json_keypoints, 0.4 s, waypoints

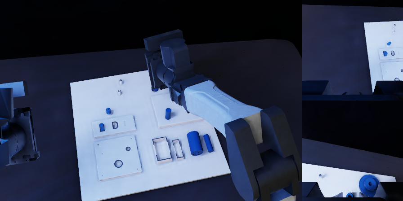R 592 -108 86, 84 19 -50, 22 -98 1, 31. L 346 210 190, 63 1 -78, 2 -100 0, 23. Camera -3 3 823, 57 -9 -82, -15 -99 0
{"right": {"points": [491.3, -130.2, 146.5, 586.8, -82.9, 85.7, 598.0, -132.6, 86.1]}, "left": {"points": [270.8, 208.8, 283.1, 346.6, 188.9, 189.7, 345.8, 231.5, 189.8]}}

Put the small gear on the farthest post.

{"right": {"points": [486.9, -131.0, 117.8, 579.7, -83.4, 53.2, 591.2, -132.4, 53.3]}, "left": {"points": [270.0, 209.6, 281.9, 346.9, 189.9, 189.4, 346.2, 232.9, 189.7]}}
